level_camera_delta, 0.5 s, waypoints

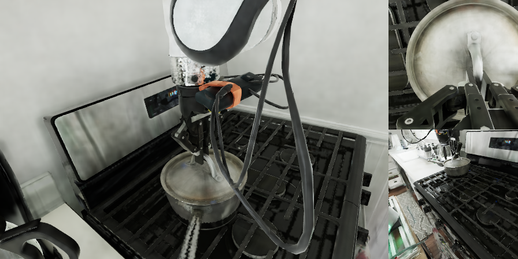R -2 277 400, 2 100 -1, -71 0 -71, 13. Camera 453, -3 46 89, 100 7 0

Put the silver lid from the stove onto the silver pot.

R501500499501500501488
